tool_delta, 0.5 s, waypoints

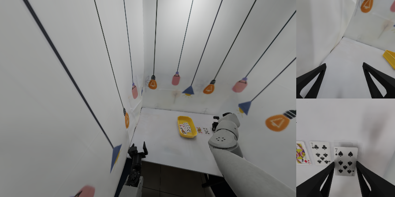R 688 762 468, -1 100 5, 99 2 -13, 54. L -71 695 303, 1 15 99, 96 -28 3, 89. Base. Camera 805, 0 61 79, 100 0 0

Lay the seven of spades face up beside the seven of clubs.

R501496521500500500497 L500500500500500500501 B500500500
